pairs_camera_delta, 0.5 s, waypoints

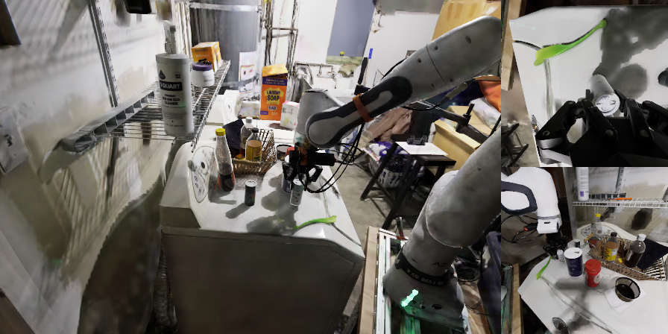R 171 72 924, -6 87 49, -100 -8 3, 42. Camera 621, 6 -85 -53

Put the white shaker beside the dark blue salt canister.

position x=-3 y=+7 z=+15 rotation rx=+2.2 ry=-0.5 rz=-0.3 grip=-40
